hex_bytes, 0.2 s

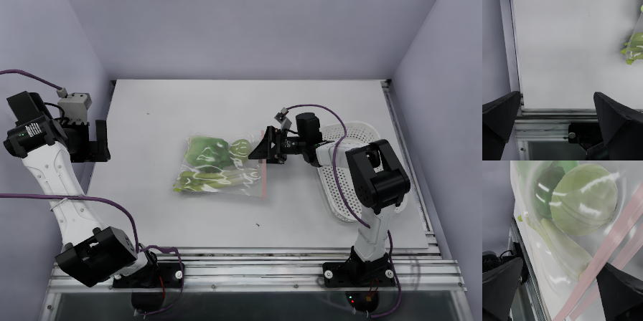R 53 886 524, -90 38 21, 43 85 31, 83. L -388 688 415, 0 82 57, 100 0 0, 84. Camera 972, 0 87 50, 100 0 0

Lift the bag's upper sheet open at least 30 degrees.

86470E7CD80F86382A00E7F17FF80D7FB7E97F6000
